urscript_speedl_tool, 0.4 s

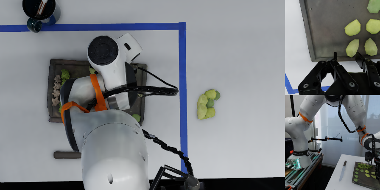R -82 1070 154, 0 100 2, -99 0 12, 51. Camera 1117, 0 100 7, 100 0 0

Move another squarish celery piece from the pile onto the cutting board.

speedl(in_tool([0.005, -0.123, 0.000, 0.00, -0.01, 0.18]), a=5)
rq_move(86)
